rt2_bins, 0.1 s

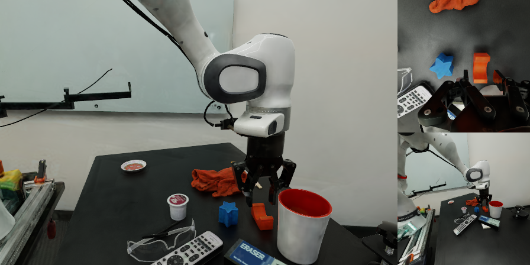R 594 -120 57, -1 -3 -100, 98 -20 -1, 50. Camera 322 -488 346, 31 91 -28, 95 -32 0

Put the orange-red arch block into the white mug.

0 128 128 128 129 128 127 106
